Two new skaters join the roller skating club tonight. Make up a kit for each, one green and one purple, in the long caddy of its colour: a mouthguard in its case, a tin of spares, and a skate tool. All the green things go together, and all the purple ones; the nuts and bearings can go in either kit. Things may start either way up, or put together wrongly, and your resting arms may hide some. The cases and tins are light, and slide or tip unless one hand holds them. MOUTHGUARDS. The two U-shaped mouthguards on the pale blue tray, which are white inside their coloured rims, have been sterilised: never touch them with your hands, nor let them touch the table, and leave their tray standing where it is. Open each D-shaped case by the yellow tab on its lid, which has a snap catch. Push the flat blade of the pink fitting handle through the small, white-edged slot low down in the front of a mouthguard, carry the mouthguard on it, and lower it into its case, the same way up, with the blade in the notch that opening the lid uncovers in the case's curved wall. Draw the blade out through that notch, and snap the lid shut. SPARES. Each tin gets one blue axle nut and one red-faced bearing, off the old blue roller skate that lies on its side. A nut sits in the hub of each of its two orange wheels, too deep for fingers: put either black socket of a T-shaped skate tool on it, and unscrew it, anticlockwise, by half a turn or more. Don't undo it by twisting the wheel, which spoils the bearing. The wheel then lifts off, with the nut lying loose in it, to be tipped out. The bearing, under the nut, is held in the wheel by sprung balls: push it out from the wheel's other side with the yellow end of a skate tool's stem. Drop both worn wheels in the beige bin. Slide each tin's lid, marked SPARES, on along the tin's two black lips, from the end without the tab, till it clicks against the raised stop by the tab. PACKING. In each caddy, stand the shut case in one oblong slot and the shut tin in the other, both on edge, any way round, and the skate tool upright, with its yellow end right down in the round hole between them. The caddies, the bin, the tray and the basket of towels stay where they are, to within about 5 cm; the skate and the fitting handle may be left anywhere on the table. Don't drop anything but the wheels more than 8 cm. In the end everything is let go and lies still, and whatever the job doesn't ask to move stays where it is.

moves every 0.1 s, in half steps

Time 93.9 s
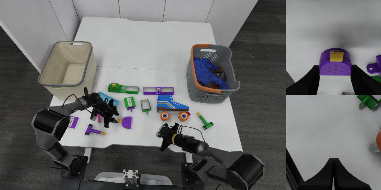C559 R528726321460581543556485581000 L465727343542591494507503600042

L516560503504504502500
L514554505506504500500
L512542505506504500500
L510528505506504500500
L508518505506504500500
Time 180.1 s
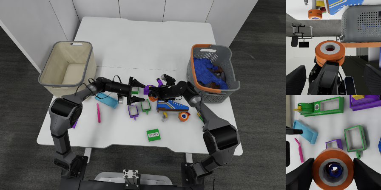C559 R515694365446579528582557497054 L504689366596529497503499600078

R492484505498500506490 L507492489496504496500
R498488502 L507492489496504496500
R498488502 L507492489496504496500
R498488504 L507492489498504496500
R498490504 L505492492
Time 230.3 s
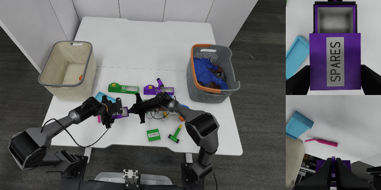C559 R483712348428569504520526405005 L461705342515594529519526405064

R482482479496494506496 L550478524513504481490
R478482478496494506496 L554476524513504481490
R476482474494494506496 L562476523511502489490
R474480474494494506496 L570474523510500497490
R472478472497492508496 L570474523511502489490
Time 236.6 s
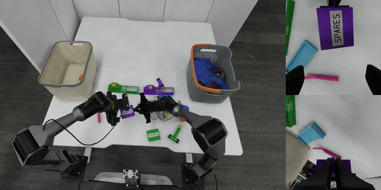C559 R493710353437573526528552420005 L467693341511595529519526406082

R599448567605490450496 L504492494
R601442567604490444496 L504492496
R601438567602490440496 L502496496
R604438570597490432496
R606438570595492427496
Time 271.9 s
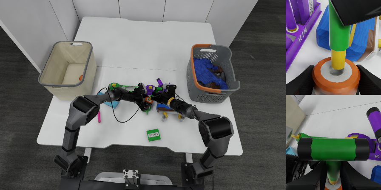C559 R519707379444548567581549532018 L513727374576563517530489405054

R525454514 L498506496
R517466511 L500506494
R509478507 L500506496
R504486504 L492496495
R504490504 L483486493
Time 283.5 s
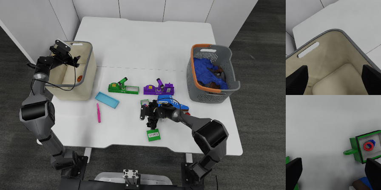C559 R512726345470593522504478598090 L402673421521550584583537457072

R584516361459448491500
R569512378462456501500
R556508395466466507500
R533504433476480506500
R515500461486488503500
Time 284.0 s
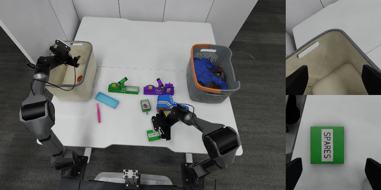C559 R524727327467594495480498598090 L402673421521550584583537457072

R504500478492496503500
R503500484
R501500484
R501500484
R501500486
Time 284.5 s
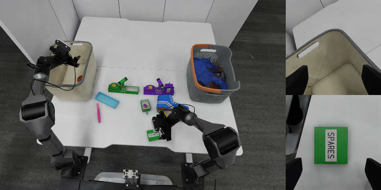C559 R524727326466594493479499598090 L402673421521550584583537457072

R501500490
R500500494
hold
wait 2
R496514500
R494530498
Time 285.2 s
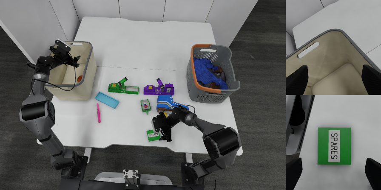C559 R524727324466594492479501598090 L402673421521550584583537457072

R490552501502498498500
R486568503
R488562503
R490550505
R494536502
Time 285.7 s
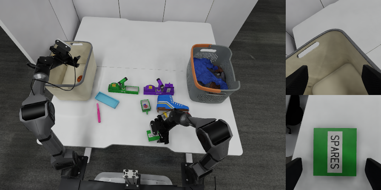C559 R523737324466594492479501598090 L402673421521550584583537457072

R496528504
R498518502
R498512502
R500508502500500498463
R500508500500500498463
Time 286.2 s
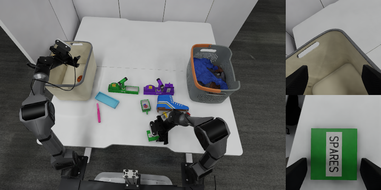C559 R522739324466594492479500598070 L402673421521550584583537457072

R500508502500500498477
R500508502500500498490
R500508502500500498490
R500508502500500500490
R500506500
R500506500
R502508500
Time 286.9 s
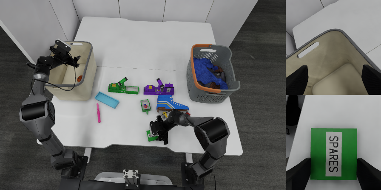C559 R522739324466594492479500598064 L402673421521550584583537457072

R502508500
R502506500
R502506500
R502506500
R502506500
R502494500 L525506486495510508460
R502480500 L552514472491518517460
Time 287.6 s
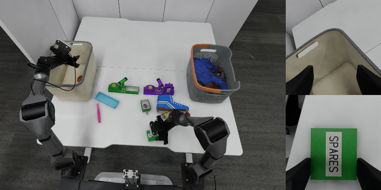C559 R522739324466594492479500598064 L404673420522552583581538455048

R526464500498516496490 L592524449484532529473
R548448500496532496490 L619528431481544540493
R586440499496562494490 L632536420479552546500
R618440495493586492490 L634542416480556550500
R638440494496604494490 L632548414482558554500
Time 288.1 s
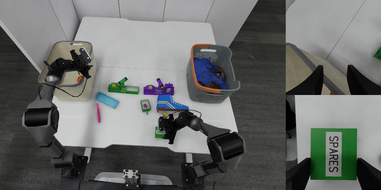C559 R536729324468595503515502599064 L429680406530569566548550428032

R644440493498614494490 L632552414482560556500
R622450495502600496490 L628558416484560557500
R600458494504584498490 L626562416486562557500
R560476495502550498490 L622564417488564559500
R530488496502524498490 L620566419491566561500
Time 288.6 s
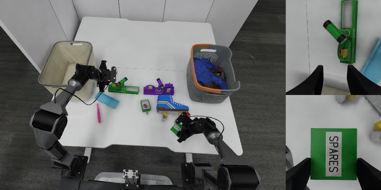C559 R556721324477595520568500574064 L458691388525585546488550414032

R514494497500510498490 L619576423495566563500
R508496497 L617580427497566562500
R506496498 L617580431503564564500
R506496498 L615578433507564564500
R506496500 L615580435513564563500
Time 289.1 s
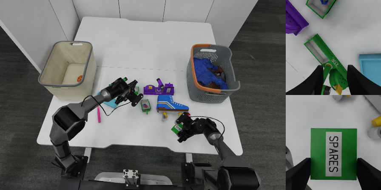C559 R557720324479595521569500572064 L484707371506592538431531435032

R504498500 L614580437517564561500
L612582437521562561500
L612584439524560558500
L591570453524548546500
L570554465521538537500
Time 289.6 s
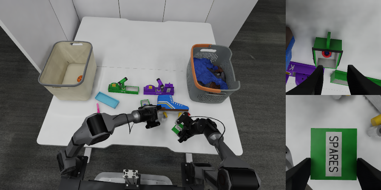C559 R557720324479595521570500572064 L508724356492585552403506475032

L535528485514522521500
L512510501509508511500
L499502508504502506500
L497500510
L495502508
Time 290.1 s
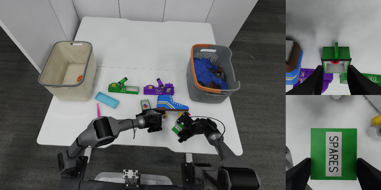C559 R557720324479595521570500572064 L511726355491583556402501482032

L495502508
L494502506
L496502504
hold
hold
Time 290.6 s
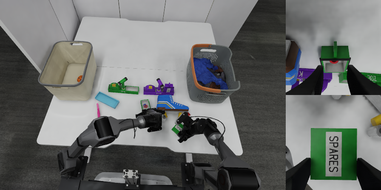C559 R557720324479595521570500572064 L510726356490582556402500482032

hold
hold
L500514504
L497528510
L495548518
L496564522
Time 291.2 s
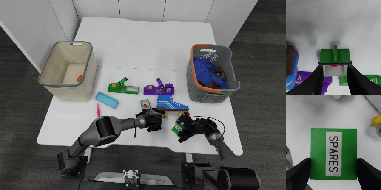C559 R557720324479595521570500572064 L510731358489582557402500482032

L495562518
L495552510
L498536504
L502526502
L502516498
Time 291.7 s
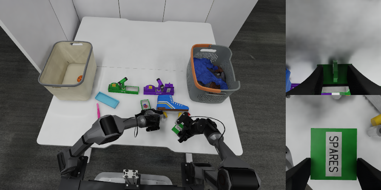C559 R557720324479595521570500572064 L509739360489582557402499482032

L500510498
L500506498
L500506498
L500506498
L500506496
L500506496
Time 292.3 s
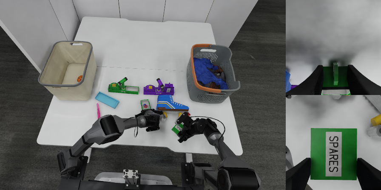C559 R557720324479595521570500572064 L509739360490582556402500482032

L500504498
hold
L500500500500498500469
L500500500500498500469
L500500500500498500484
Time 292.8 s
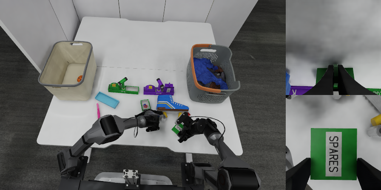C559 R557720324479595521570500572064 L509740360490582556402500482005

hold
hold
hold
hold
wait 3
L500488498
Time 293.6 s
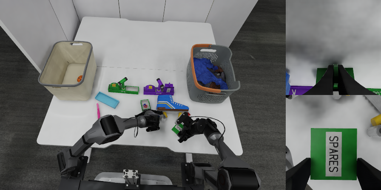C559 R557720324479595521570500572064 L509740360489582556402500481005

L500474496
L498458498495484488497
L498442500492470475497
L494432506489444455497
L489430511485424439497
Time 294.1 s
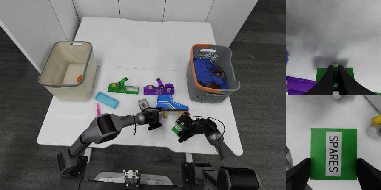C559 R557720324479595521570500572064 L508734360490586549409511461005

L483438511483410433497
L483442509479404433497
L484448507477404436497
L486450505475402438497
R477488516500486498490 L486450505473402440497
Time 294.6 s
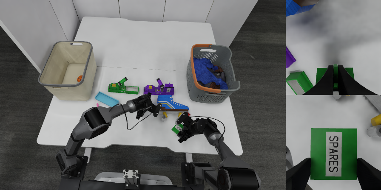C559 R557720324479595521569499572064 L503725362500595532465530411005

R456476531501472492490 L486452505472400442497
R424460556503458486490 L486454505468400444497
R405452571503450482490 L484458503466400446497
R394446580506452477490 L484462503462400449497
R390442583510458477490 L486462503460400451497
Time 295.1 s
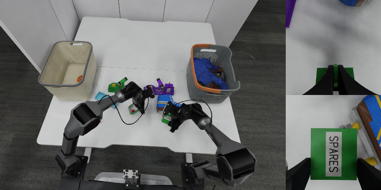C559 R540710338483597519544490589064 L499719363516598514541507409005

R390442581514468477490 L488464505458400453497
R392442580516474477490 L488464507456400455497
R409454569517484481490 L488468507453400457497
R426464558515490485490 L486468507451400460497
R456484531507494489490 L487470509449400462497
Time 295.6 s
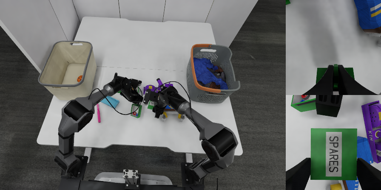C559 R521699354491595529527474593064 L495715364536593501587467463005

R479498512502498494490 L487472509445402462497
R492506501 L489474511443404464497
R496508498 L489476511441404464497
R496506498 L487478511437406467497
R494504498 L487480513435406469497
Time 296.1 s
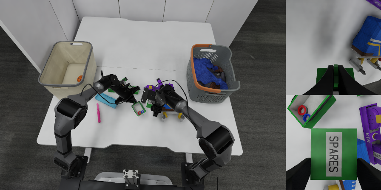C559 R520698355493595529526474593064 L491714366556583494577451542005

R496504498 L487482513433408469497
R496502500 L487486513431410469497
L489488513442424474497
L491488515452436478497
L495486512473460486497
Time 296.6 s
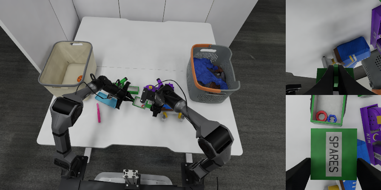C559 R519699355493596529526474593064 L488714368570571496533472590005

L499488508487480493497
L500488506498490496497
L500488504502494498497
L500488504
L500488506
